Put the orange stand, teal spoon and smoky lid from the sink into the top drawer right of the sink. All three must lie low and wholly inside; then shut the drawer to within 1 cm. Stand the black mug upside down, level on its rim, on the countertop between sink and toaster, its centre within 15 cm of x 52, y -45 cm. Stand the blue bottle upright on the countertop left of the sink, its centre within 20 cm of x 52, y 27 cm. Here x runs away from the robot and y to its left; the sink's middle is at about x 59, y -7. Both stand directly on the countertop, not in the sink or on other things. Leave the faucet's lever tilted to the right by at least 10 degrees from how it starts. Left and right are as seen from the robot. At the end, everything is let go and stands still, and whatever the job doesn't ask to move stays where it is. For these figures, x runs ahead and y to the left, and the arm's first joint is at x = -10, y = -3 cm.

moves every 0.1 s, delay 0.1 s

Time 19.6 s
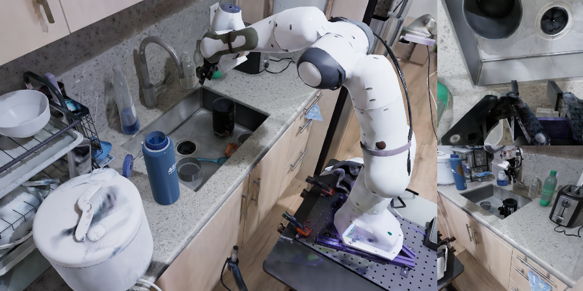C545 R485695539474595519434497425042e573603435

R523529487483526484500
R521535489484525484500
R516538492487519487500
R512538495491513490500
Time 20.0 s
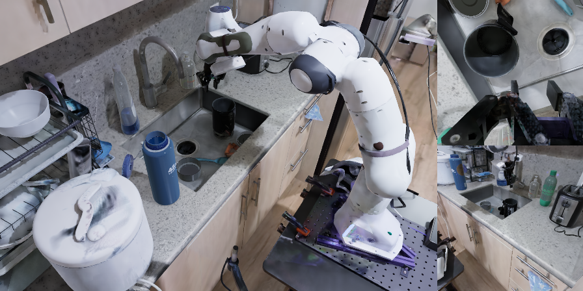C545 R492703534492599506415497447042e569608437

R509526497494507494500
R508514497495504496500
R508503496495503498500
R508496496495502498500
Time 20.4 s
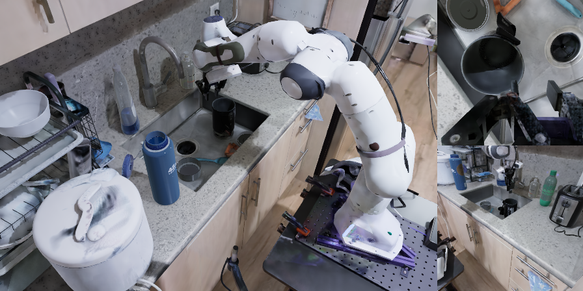C545 R493713534499600504412501453042e565613439

R508495495495502499500
R508496494495501499500
R507498494496501499500
R504500495497501500500
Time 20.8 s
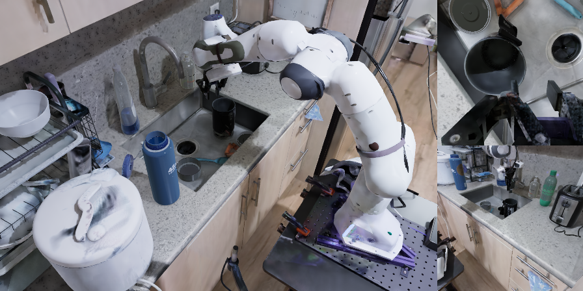C545 R494712534500600502411501454042e565614439

R501500495
R500500496
R500499497
hold
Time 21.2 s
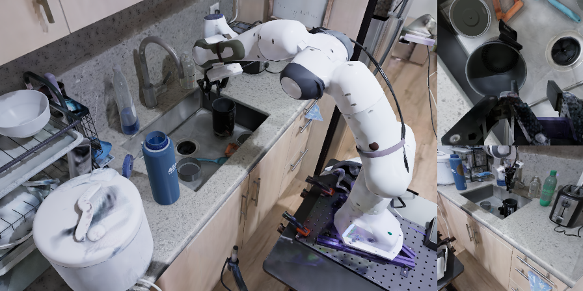C545 R494712533500600500411500455042e565614440

hold
hold
hold
hold
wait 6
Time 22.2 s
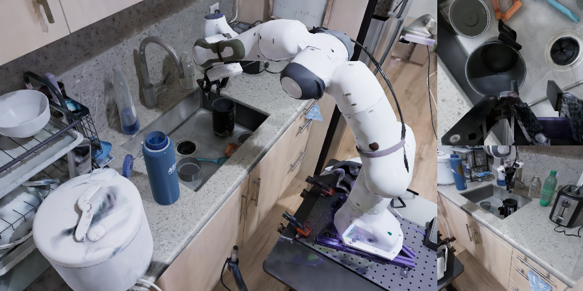C545 R494711533500600500411500455042e565613440

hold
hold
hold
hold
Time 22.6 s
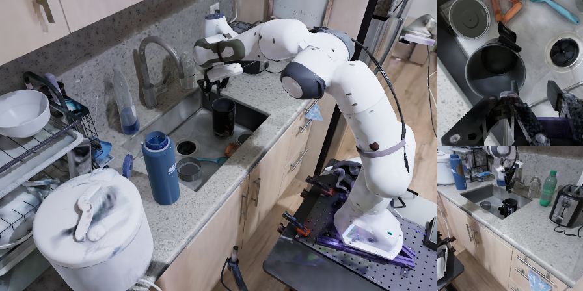C545 R495712532500600500411500455042e565613439

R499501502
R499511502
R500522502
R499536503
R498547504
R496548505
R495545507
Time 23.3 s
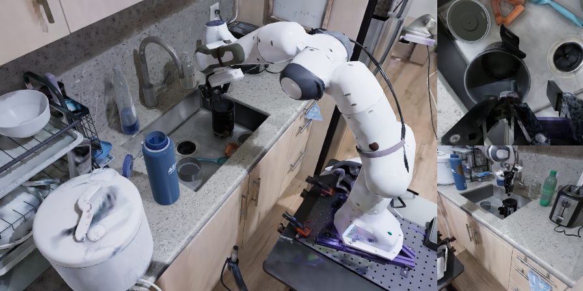C545 R496719531500600499411500455042e564614440

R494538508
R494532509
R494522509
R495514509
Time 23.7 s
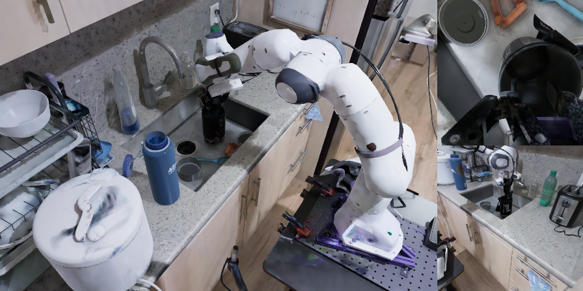C545 R496728531501600499411501455042e562618441

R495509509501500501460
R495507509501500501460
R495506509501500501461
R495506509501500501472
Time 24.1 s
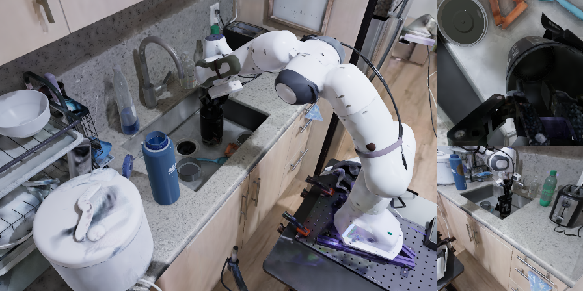C545 R496730530501600499411501455029e562619441

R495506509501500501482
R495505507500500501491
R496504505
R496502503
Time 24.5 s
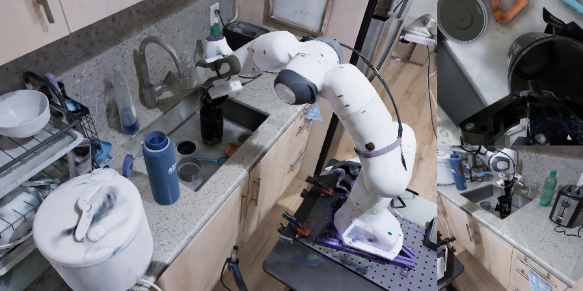C545 R496731532500600500411500455000e562620442

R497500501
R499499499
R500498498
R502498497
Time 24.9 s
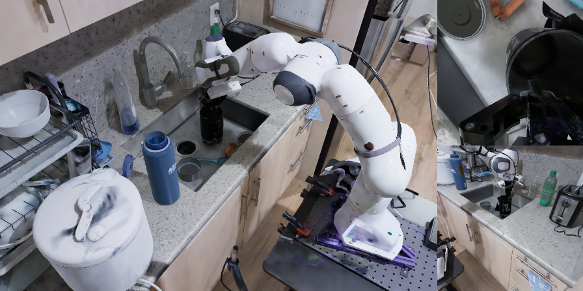C545 R494732533500600500411500455000e561621443

R502499497
R502499497
R502499497
R502499497
R502499497
R502499497
R502489498
R502479498500501500500
R504460498500504500540
R506444497500506500540
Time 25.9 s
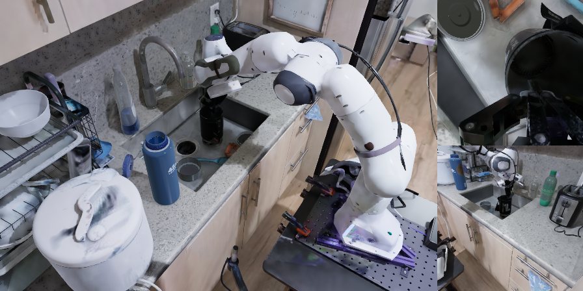C545 R494731533499600500411499455000e561621443

R514449494500511499539
R520461491501513498529
R524478489501513497520
R525490487501512497510
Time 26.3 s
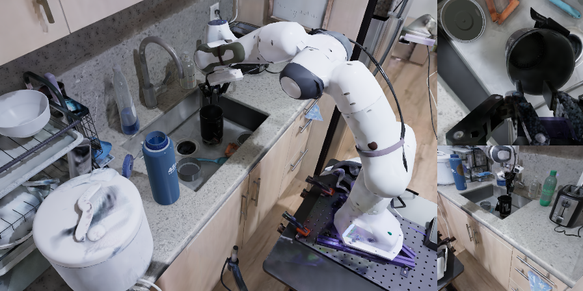C545 R496717533497600499407497462036e565614441

R521496489501509497500
R519497491502508497500
R516496493502508498500
R516495494503508498500
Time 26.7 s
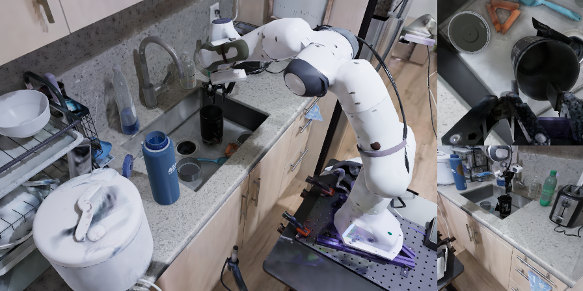C545 R500716531498600497405498470042e567611439

R515495494503507498500
R515494495504507499500
R513495496504506499500
R510496497504505499500
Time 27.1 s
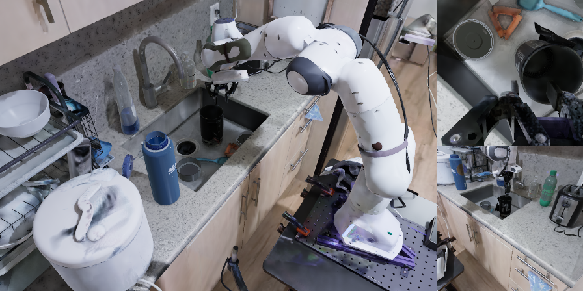C545 R503715529499600497403498476042e568609437

R508496498504504499500
R506497500504503499500
R505497500504502499500
R505497501504502499500
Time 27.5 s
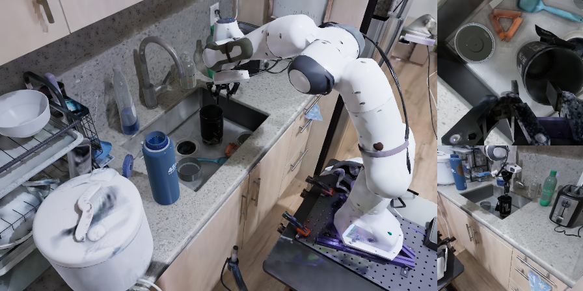C545 R504715528499600496403498478042e569607437

R504497501504502499500
R504498500503501499500
R502498499
R502499500
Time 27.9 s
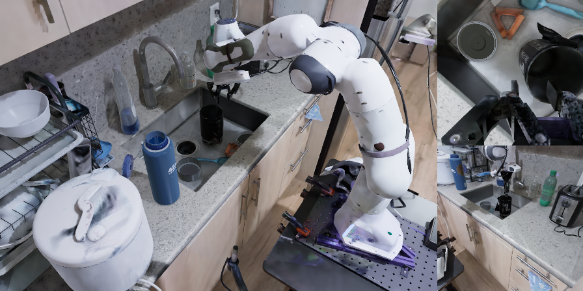C545 R505714529500600499402499479042e570606436

hold
hold
hold
hold
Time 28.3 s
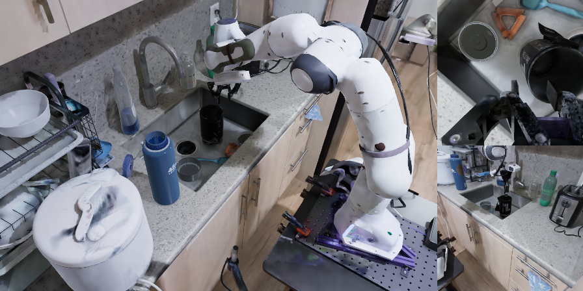C545 R506714528500600500402500479042e570606435

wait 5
R498510501
R498519501
R497530502
R497540503
R497541503
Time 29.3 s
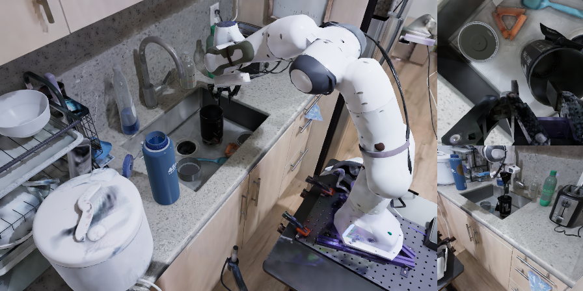C545 R506717528500600500402501479042e569607435

R497538503
R496532503
R496527503
R495519502
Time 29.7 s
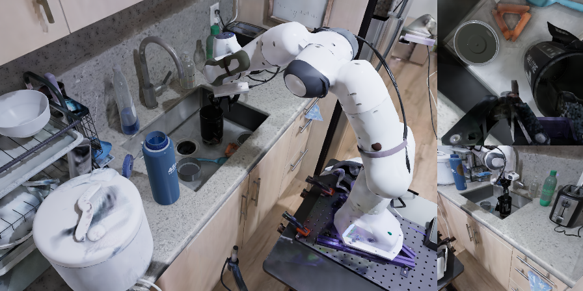C545 R506727528502600501402502479042e566610437

R495512502
R495507502499500503460
R495505502499500503460
R496504502499500503461
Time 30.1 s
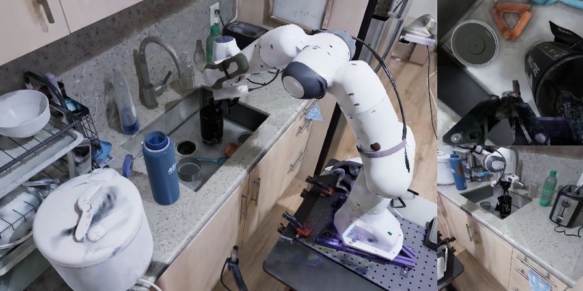C545 R506730529502600501402502479034e565612438

R497504501499499502472
R498504501499499501482
R499503501500500500492
R499503501500500500494
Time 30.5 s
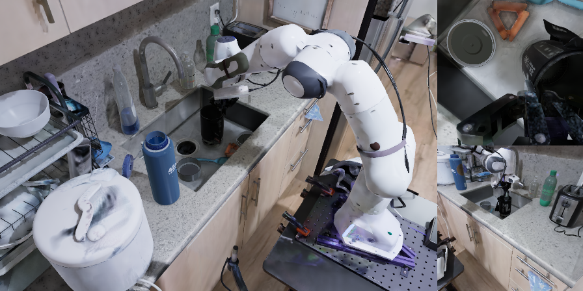C545 R505730529499600500402500479006e566612439

R499503500500500500494
R499502500500500500494
R499502500
R499502500
R499502500
R499502500
R499502500
R499502500
R499491500
R499479500
R500455500
R501430500
R503405499
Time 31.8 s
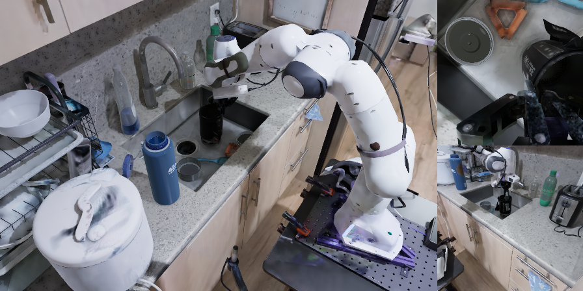C545 R504728530499600501402499478006e566611438

R508387496
R515381497499500498494
R521382497499498498494
R542407512499489497494
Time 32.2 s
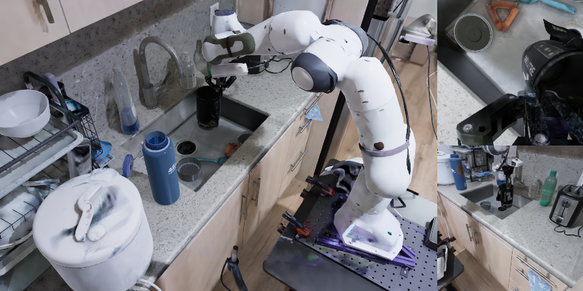C545 R502703531497600501403497476006e572605437

R561432527499480497494
R578459542500472497494
R587476550500467496494
R587483551499464496494
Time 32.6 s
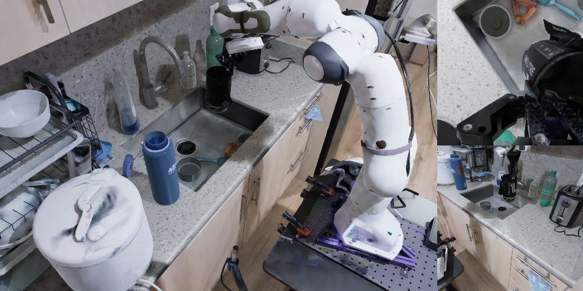C545 R512686539497600501408497461006e578601437

R583484548499462497494
R578484549500461497494
R576485549500460497494
R574486549500460497494
